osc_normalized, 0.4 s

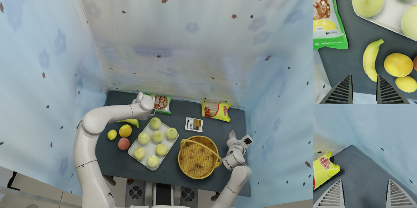R 480 -440 114, 60 -38 -70, -69 -69 -22, 91. L 602 219 149, 26 31 -92, -96 20 -20, 51. Camera -4 53 1374, 48 1 -87, 4 -100 1

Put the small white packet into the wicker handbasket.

[0.463, 0.107, -0.272, 0.332, 0.369, -0.227, -0.68, 0.002, 0.000, 0.002, 0.000, 0.000, 0.000, 0.14]
